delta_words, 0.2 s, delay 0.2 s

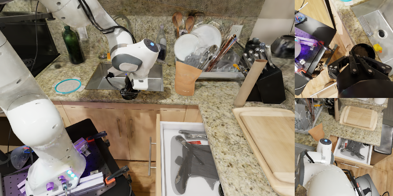R -119 526 657, -39 89 24, 48 -2 88, 7. Camera 764, 0 64 77, 100 0 0

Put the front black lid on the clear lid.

R left 127 up 5 away 60 tipnear 1 ccw 19 tipleft 1 close 7
